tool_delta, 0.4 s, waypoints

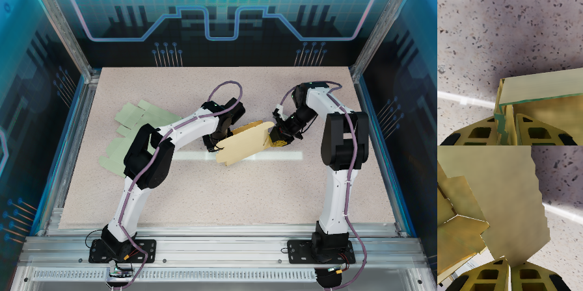R 189 883 519, -57 78 -27, 80 60 3, 0. L -2 909 519, 1 99 15, 96 -5 26, 10. Camera 946, 0 86 50, 100 0 0

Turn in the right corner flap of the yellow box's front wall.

R533493499505512494500 L477490502506492511494
